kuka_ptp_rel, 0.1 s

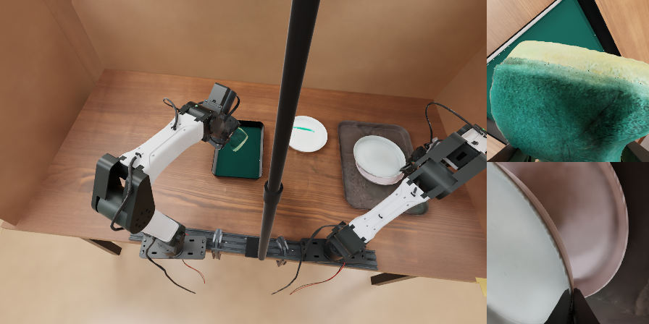R joints -55 125 101 -74 -21 -17, 273 -530 86, 22 32 -92, -59 -71 -39, 2. L joints -27 82 67 -44 -4 -78, 328 93 198, 48 -19 -85, 65 -57 50, 49. Camera -185 49 870, 52 -1 -86, 2 -100 2

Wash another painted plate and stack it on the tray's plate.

R: PTP_REL {A1 -0.37, A2 1.00, A3 0.76, A4 0.02, A5 0.02, A6 -0.43}
R: GRIP(0.0)
L: GRIP(44.2)
